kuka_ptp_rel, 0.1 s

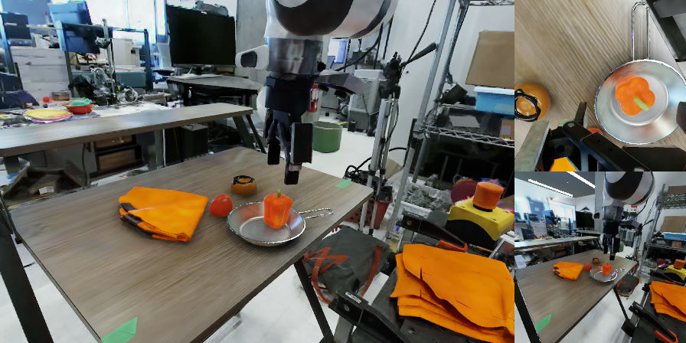R joints 8 22 -6 -127 4 149 -59, 548 16 98, 0 0 -100, -84 54 0, 88. Camera 257 421 300, 60 -70 -37, -74 -67 6

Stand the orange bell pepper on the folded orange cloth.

PTP_REL {A1 0.00, A2 0.10, A3 0.10, A4 -0.09, A5 -0.05, A6 0.18, A7 0.16}
